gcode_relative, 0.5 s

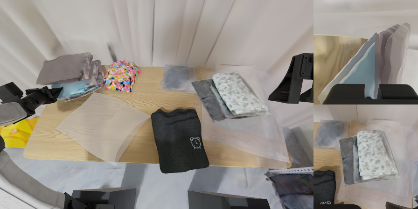R 303 -290 302, 65 1 -76, 0 -100 0, 73. L 492 552 77, 87 14 -46, 46 8 89, 0. Camera 98 46 571, 54 2 -84, 4 -100 0

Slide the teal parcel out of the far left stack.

T2 G91 G1 X-62.2 Y8.4 Z-11.1 A-3.4 B2.9 C-7.1 S0.0
